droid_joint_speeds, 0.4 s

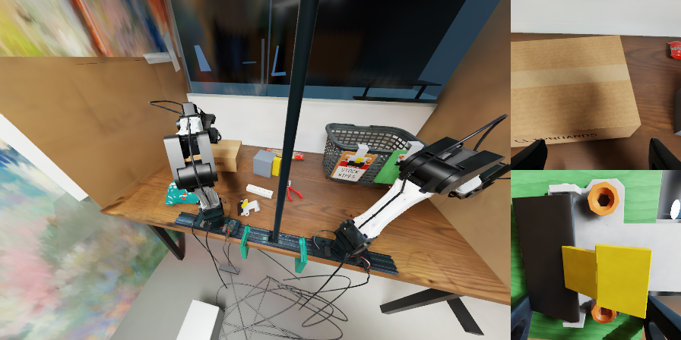R joints -61 110 70 24 -73 -103, 360 -570 261, 98 21 -8, 8 2 100, 75. L joints 32 68 61 -34 26 19, 329 374 278, 82 1 -58, 2 -100 0, 69. Camera -296 9 621, 76 17 -63, 22 -98 0

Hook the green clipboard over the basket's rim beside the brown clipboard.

[0.00, 0.00, -0.03, 0.04, 0.01, 0.01, 0.41, 0.00, 0.00, 0.00, 0.00, 0.00, 0.00, 0.37]
